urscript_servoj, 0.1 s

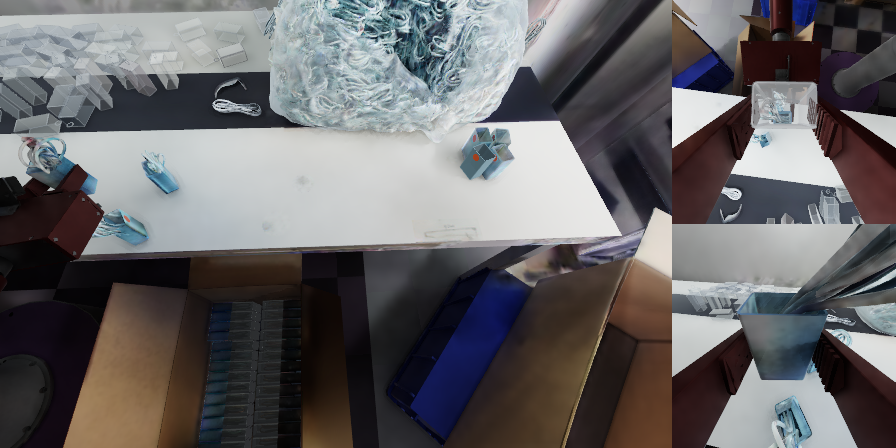R joints 52 68 -40 -114 -32 37 127, 473 -46 825, 51 80 -30, 85 -53 1, 41. L joints -45 101 -39 -56 -93 105 52, 474 -41 996, -28 -41 -87, -83 55 0, 41. Camera 622 -505 1169, 28 30 -91, 73 -68 0
servoj([0.9126, 1.1856, -0.6966, -1.9943, -0.5523, 0.6449, 2.2139]) # right
rq_move(142) # right
servoj([-0.7921, 1.7686, -0.6795, -0.9819, -1.6209, 1.8341, 0.9050]) # left
rq_move(142) # left

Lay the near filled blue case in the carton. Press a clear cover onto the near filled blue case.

servoj([0.9125, 1.1916, -0.6970, -1.9977, -0.5434, 0.6538, 2.2083]) # right
rq_move(255) # right
servoj([-0.7936, 1.7774, -0.6749, -0.9593, -1.6136, 1.8213, 0.9207]) # left
rq_move(255) # left
